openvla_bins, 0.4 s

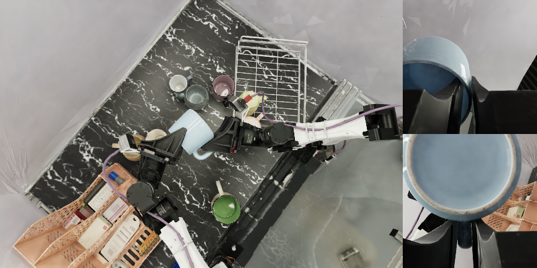R 12 29 739, -97 -11 -24, -21 -23 95, 15. L -53 -7 677, 33 -94 7, -19 -14 -97, 6. Camera 1057, 0 -13 -99

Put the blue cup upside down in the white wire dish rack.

130 126 141 128 137 127 1 125 132 131 126 131 129 89
